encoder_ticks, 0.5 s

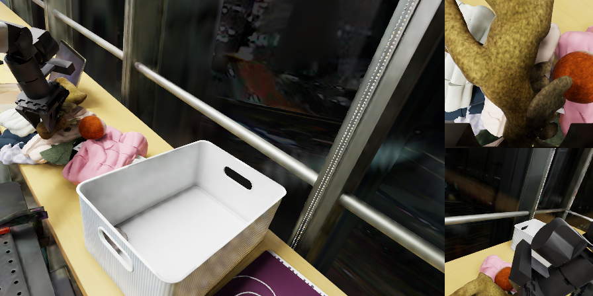R joints 44 142 132 -56 2 0, 390 375 132, 32 27 -91, 69 -72 3, 33. Camera 310 -412 551, 59 64 -48, 79 -57 21
2553,3660,3550,1415,2066,2046,33

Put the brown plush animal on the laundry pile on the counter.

2558,3667,3552,1431,2054,2050,0
